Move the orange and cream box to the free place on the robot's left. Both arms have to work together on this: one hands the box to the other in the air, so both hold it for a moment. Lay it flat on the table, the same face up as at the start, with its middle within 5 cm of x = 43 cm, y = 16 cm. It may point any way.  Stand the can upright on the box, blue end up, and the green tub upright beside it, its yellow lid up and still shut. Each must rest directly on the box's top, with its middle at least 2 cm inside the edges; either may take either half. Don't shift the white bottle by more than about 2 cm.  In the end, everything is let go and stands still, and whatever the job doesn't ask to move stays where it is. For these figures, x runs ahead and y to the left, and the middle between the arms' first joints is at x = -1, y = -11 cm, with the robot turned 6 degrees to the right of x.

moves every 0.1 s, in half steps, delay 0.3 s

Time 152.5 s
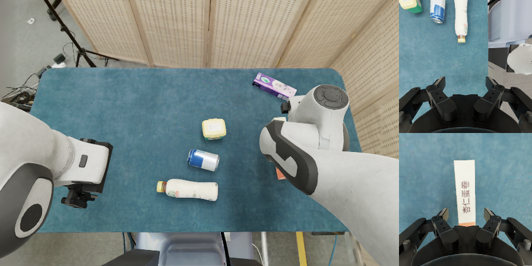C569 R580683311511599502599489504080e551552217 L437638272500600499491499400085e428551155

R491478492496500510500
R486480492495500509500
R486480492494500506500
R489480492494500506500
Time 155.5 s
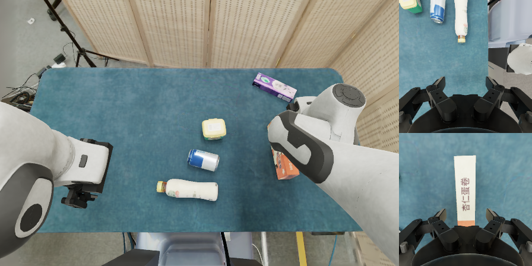C569 R580684310501600499600499506085e553553218 L437638272500600499491499400085e428551155

R497526506
R499518507
R497518509
R497518509
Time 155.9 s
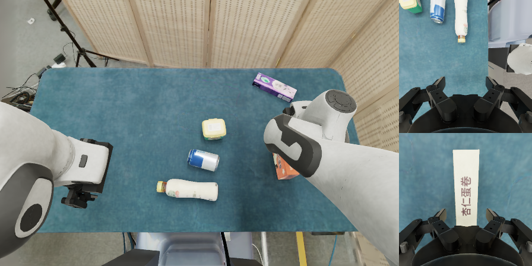C569 R580691309501600499600499508085e552555222 L437638272500600499491499400085e428551155

R497520509
R497516509
R497510509
R497506509
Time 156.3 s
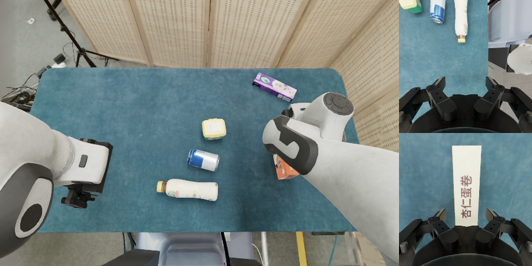C569 R580693309501600499600499508085e552556224 L437638272500600499491499400085e428551155

R497502511
R499500510
R500500508501500501460
R500500506500500500460
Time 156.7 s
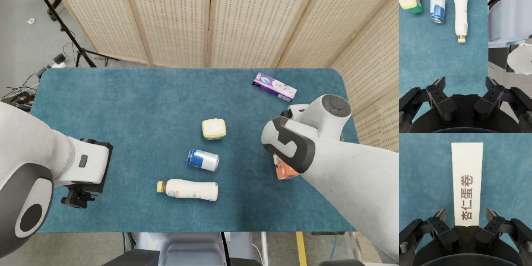C569 R580695309501600499600499508085e551557225 L437638272500600499491499400085e428551155

R500500503500500500460
R500500500500500500460
R500500500500500500460
R500500500500500500460
